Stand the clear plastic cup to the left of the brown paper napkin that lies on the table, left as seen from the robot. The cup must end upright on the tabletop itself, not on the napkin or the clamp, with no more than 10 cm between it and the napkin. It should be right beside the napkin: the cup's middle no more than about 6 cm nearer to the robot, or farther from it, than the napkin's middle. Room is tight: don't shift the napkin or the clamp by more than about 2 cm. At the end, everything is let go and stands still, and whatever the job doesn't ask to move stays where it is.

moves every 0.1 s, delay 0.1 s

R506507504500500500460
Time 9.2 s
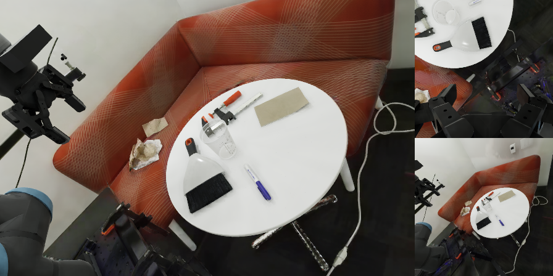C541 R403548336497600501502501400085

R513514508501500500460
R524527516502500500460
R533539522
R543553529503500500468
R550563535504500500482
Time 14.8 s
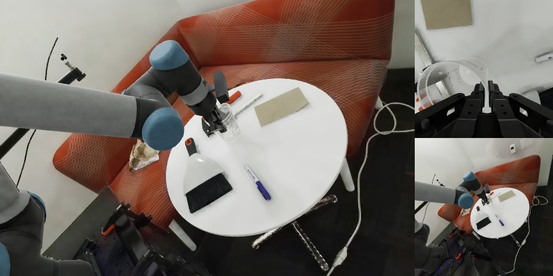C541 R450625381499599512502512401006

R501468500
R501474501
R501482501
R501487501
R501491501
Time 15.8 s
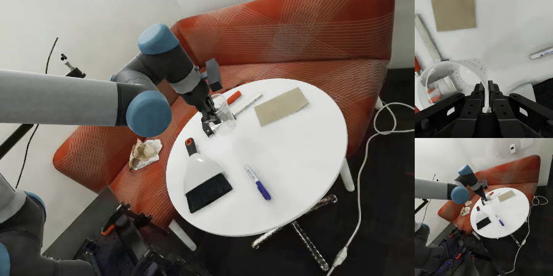C541 R450615381499599512502512401006

hold
hold
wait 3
R504501510
R509500519
R516500536
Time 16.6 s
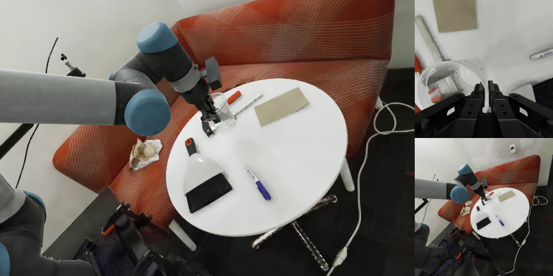C541 R451614382500599512503512401006

R522500551
R530500568
R535500581
R539501590
R541501596
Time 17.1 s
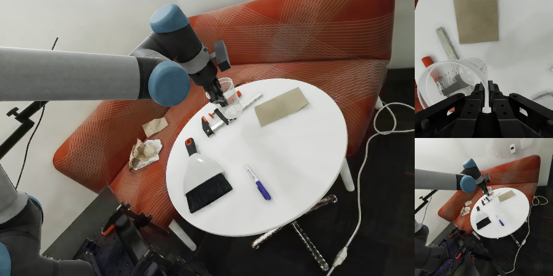C541 R460613400500599513503513401006

R541507596
R541512595
R532527578
R524541561
R514545540
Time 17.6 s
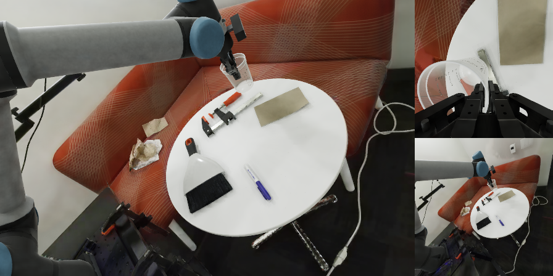C541 R471615425500599513503513401006

R507544524
R503537512
R500530506
R499521503
R499515502
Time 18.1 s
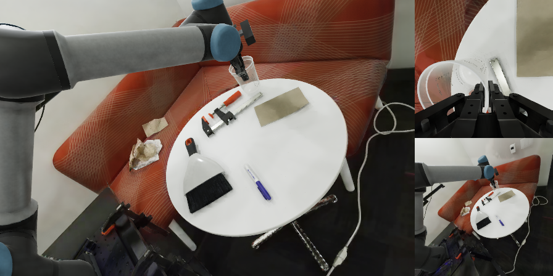C541 R475625433500599513503513401006

R498510501
R498507501
R498506501
R498505501
R498505501
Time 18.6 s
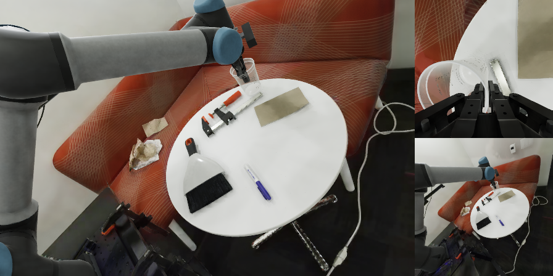C541 R475627433500599513503513401006

R499504500
R499502500
hold
hold
hold
R500500500500500500540
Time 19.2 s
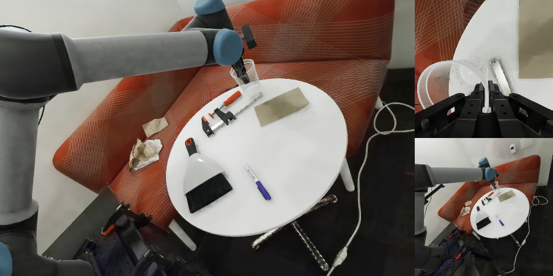C541 R474628433500599512503512401006

R500500500500500500540
R500493499500500500540
R500486498500500500540
R500471496500500500540
R500456494500500500540
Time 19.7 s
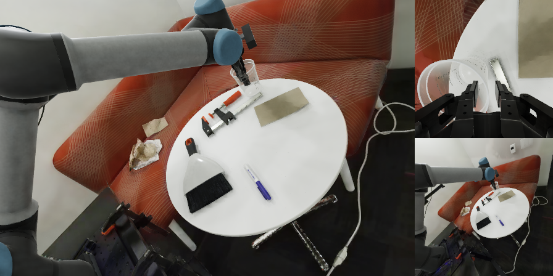C541 R474627433499599512502512401040

R501442493501500500540
R502433491501500500540
R502435492501500500537
R502439493501500499527
R502454495501500499513
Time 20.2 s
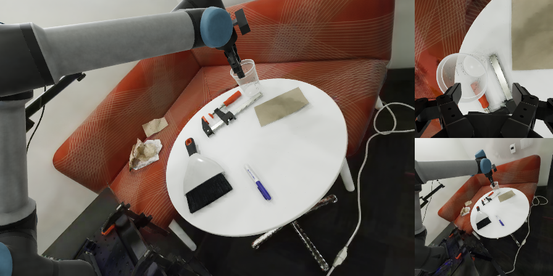C541 R474613431499599512502512401077

R502468496
R502479498
R503486498
R503490499
R503491499
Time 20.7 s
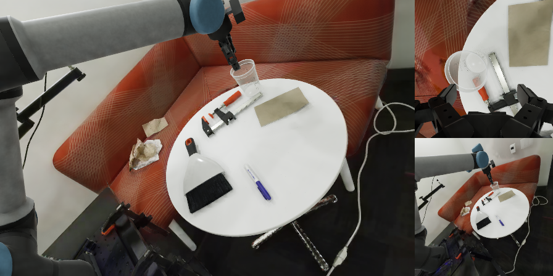C541 R474606430499599512503512401085

R502493500
R502495500
R501497500
hold
hold
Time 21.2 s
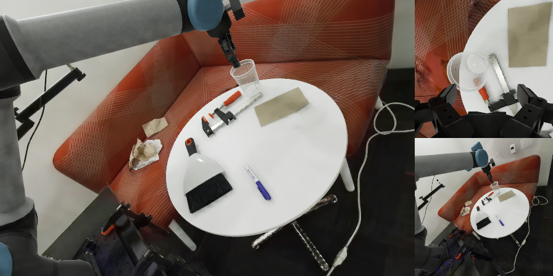C541 R474603430500599513503513401085

hold
hold
hold
hold
hold
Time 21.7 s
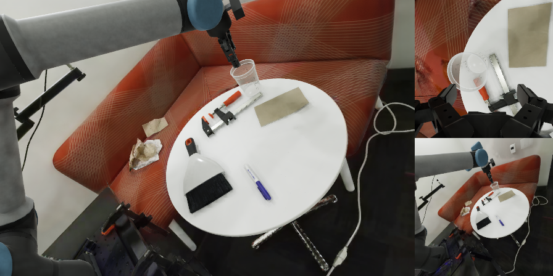C541 R474603430500599513503513401085

hold
hold
hold
hold
hold
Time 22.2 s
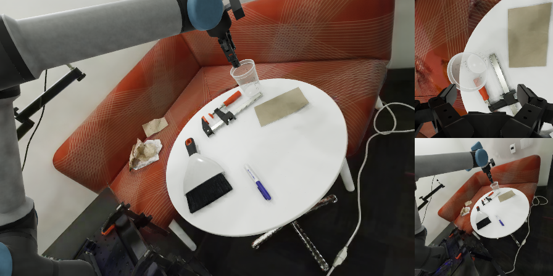C541 R474603430500599513503513401085

hold
hold
hold
hold
hold
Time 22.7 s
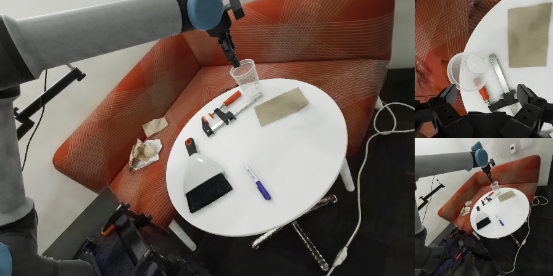C541 R474603430500599513503513401085

done
